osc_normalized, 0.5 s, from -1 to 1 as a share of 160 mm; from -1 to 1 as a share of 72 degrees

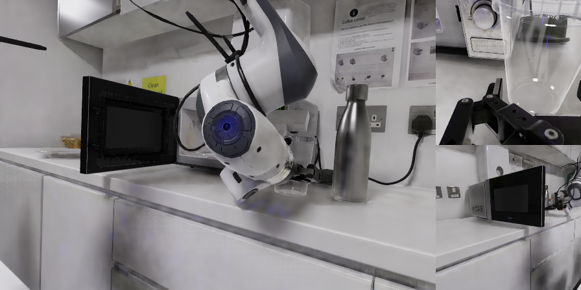R 558 -245 41, 95 13 -29, 14 -99 1, 88. Camera -28 -469 131, 80 59 -4, 60 -80 5

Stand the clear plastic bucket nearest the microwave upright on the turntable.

[0.086, 0.009, -0.003, -0.001, 0.002, -0.003, -1.00]
